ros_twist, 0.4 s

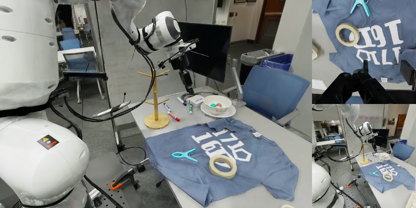R 580 194 298, 13 -40 -91, 50 82 -29, 55. Camera 89 -321 637, 44 75 -50, 84 -53 -5

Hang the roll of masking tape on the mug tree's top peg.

twist: {linear: {x: 0.017, y: -0.086, z: -0.075}, angular: {x: -0.12, y: -0.13, z: -0.20}}
gripper: {position: 0.055}
